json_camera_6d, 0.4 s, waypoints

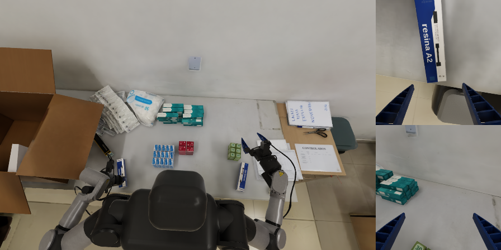R 384 77 1047, -31 -72 62, 95 -28 14, 102. L -430 354 1058, 2 35 94, 98 -20 5, 74. Camera 1223, 1 -44 -90
{"right": {"position": [0.384, 0.077, 1.047], "rotation": [-0.075, -0.629, -0.774, 0.949, -0.284, 0.138], "gripper": 0.102}, "left": {"position": [-0.430, 0.354, 1.058], "rotation": [-0.204, -0.915, 0.349, 0.979, -0.197, 0.054], "gripper": 0.074}}

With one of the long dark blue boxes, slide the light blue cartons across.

{"right": {"position": [0.384, 0.077, 1.047], "rotation": [-0.075, -0.629, -0.774, 0.949, -0.284, 0.138], "gripper": 0.102}, "left": {"position": [-0.432, 0.389, 1.104], "rotation": [-0.244, -0.876, 0.417, 0.970, -0.216, 0.115], "gripper": 0.074}}
